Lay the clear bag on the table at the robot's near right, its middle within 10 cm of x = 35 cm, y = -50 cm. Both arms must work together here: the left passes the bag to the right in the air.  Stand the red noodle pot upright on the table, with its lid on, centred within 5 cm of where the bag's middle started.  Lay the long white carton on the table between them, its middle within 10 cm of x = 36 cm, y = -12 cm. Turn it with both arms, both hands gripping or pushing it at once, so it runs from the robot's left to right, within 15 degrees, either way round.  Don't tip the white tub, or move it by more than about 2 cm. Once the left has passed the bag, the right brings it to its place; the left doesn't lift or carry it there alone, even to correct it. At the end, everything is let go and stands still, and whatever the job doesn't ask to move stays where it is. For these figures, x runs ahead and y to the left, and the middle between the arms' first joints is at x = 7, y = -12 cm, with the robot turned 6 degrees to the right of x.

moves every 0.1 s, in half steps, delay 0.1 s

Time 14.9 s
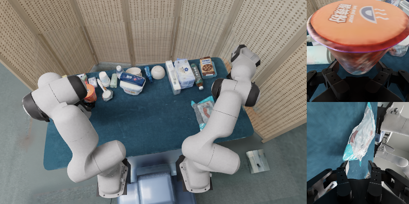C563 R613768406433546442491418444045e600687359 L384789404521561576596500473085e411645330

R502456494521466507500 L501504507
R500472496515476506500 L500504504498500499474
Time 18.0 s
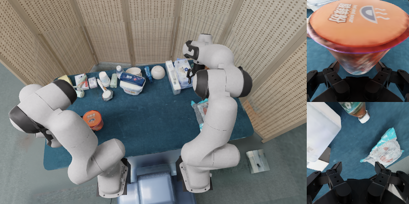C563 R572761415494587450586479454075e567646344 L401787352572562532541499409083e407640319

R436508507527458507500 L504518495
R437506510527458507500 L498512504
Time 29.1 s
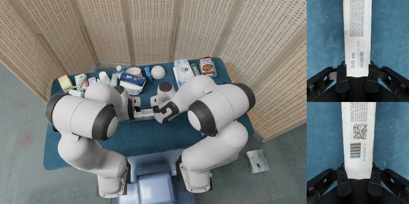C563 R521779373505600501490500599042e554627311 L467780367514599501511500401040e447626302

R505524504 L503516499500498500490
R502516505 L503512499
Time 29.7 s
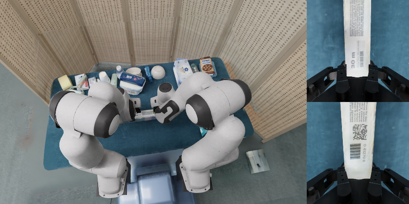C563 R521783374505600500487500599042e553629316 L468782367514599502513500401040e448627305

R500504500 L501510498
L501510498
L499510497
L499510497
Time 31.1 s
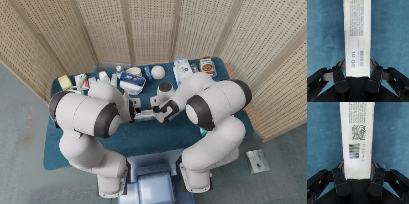C563 R521780374505600501487500599062e554628313 L468779367514599503513501401062e447626301

R503404493500498500511 L496406494497500501510
R503428493 L495430496
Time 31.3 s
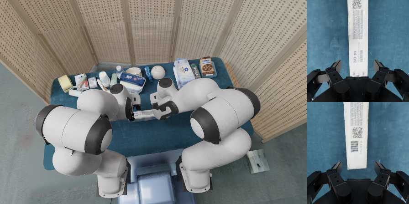C563 R521770374505600501487499599075e556625302 L468769367515599503513501401076e443624289

R502448494 L498446499
R500476496 L501476498
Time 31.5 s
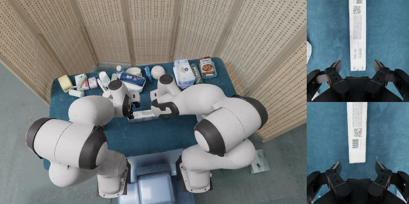C563 R521762374505600501487499599077e557624294 L468762367515599502514500401076e441623280

R500492496 L501494498
R502502494
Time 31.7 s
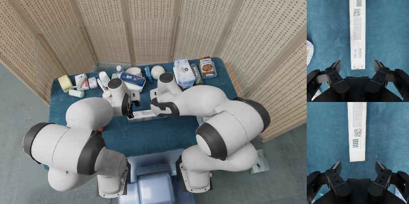C563 R521760374505600501487499599077e558624292 L468760366515599502514500401076e441623278

R502500496
hold
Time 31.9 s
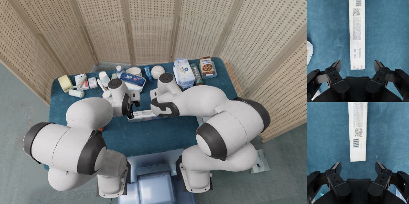C563 R521761374505600501487500599077e558624292 L468760366514599502513500401076e441623278

hold
hold
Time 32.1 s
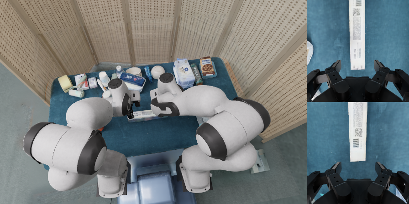C563 R521761374505600501486500599077e558624292 L468760366514599502513500401076e441623278

hold
hold
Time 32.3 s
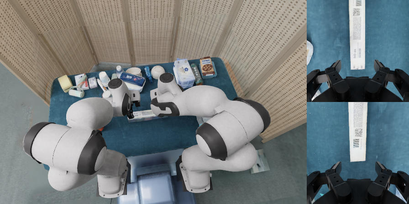C563 R521761374505600501486500599077e558624292 L468760366514599502513500401076e441623278

hold
hold
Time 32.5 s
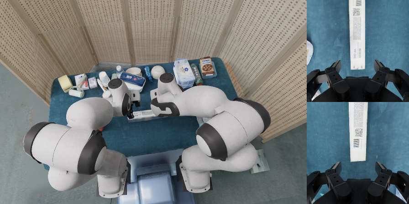C563 R521760374505600501486500599077e558624291 L468760366514599502513500401076e441623278

hold
hold
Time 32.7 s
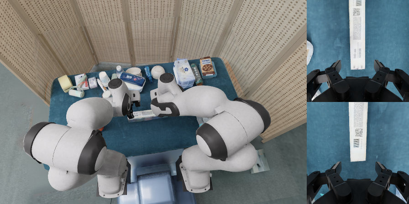C563 R521760374505600501486500599077e558624291 L468760366514599502513500401076e441623278

hold
hold
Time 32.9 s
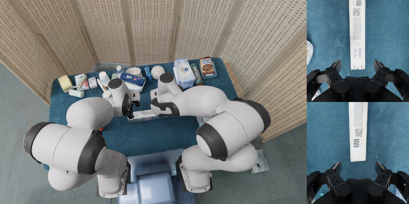C563 R521760374505600501486500599077e558624291 L468760366514599502513500401076e441623278

hold
hold
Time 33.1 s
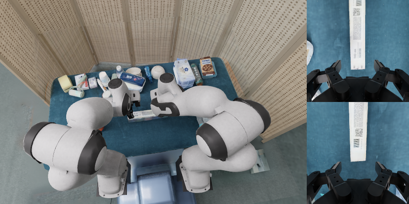C563 R521760374505600501486500599077e558624291 L468760366514599502513500401076e441623278

done
